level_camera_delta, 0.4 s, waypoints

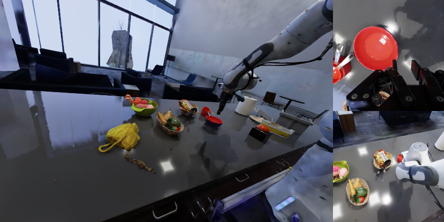R 461 275 811, 7 99 14, -43 16 -89, 30. Camera 425, 9 40 91, 98 -22 0

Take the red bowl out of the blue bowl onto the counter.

R503571516502501500501
